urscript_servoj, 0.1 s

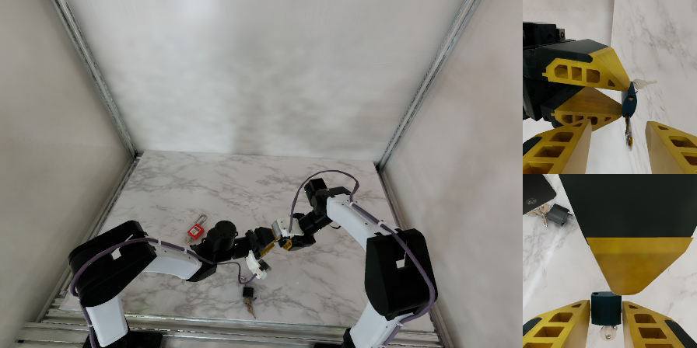R joints 17 100 71 -57 -38 -98, 282 -119 113, -12 60 -79, 92 36 13, 24. L joints -47 107 41 49 17 97, 280 -86 120, 38 -88 -27, -8 26 -96, 40. Camera -86 -49 825, 67 2 -74, 5 -100 2
servoj([0.2943, 1.7470, 1.2370, -1.0023, -0.6550, -1.7075]) # right
rq_move(189) # right
servoj([-0.8237, 1.8601, 0.7143, 0.8601, 0.3026, 1.6985]) # left
rq_move(144) # left

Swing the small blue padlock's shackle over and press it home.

servoj([0.2992, 1.7100, 1.2211, -0.9842, -0.6469, -1.6823]) # right
rq_move(255) # right
servoj([-0.8201, 1.8554, 0.7103, 0.8563, 0.2942, 1.6786]) # left
rq_move(255) # left
